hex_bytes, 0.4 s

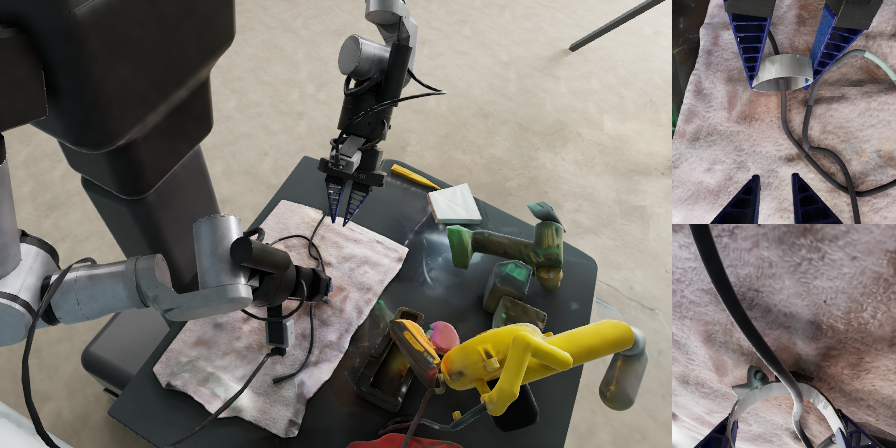R -37 770 450, 41 86 30, -90 33 27, 52. L 5 685 544, -25 73 -64, -93 0 36, 19. Camera 804, 0 79 62, 100 0 0

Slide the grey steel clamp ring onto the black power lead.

8057FF8078008008005647F47F37F980A7F87FECCE
